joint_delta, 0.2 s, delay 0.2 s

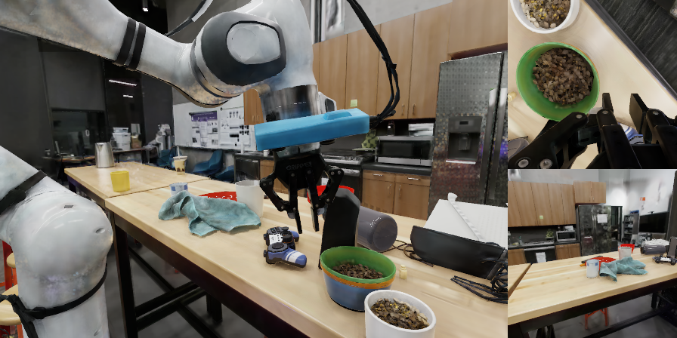R joints -12 -45 -38 -146 -29 113 -61, 224 -330 138, 7 -11 -99, -48 87 -13, 24. Camera -168 -470 295, 84 51 -15, 52 -86 -4

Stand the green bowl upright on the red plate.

R500508495507491514482501
